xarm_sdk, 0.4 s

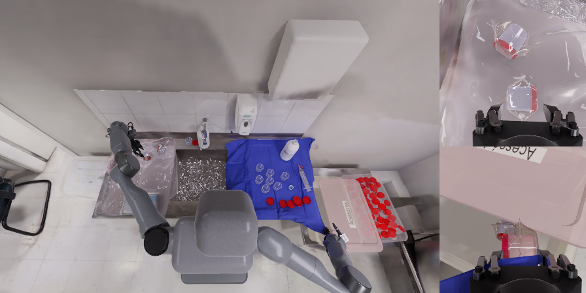R 60 -786 222, 26 -36 -90, -91 -41 -9, 54. L 573 519 421, -3 -20 -98, -95 -30 9, 67. Camera -20 -11 1637, 47 -2 -88, 0 -100 2
right.set_servo_cartesian([59.8, -786.0, 221.7, -174.0, -25.7, -68.1])
right.set_gripper_position(512)
left.set_servo_cartesian([573.2, 519.1, 421.1, 174.5, -10.3, -71.4])
left.set_gripper_position(636)

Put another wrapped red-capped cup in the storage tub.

right.set_servo_cartesian([65.1, -795.2, 196.8, -173.5, -25.2, -71.5])
right.set_gripper_position(489)
left.set_servo_cartesian([573.1, 517.8, 414.3, 174.6, -10.4, -71.2])
left.set_gripper_position(644)
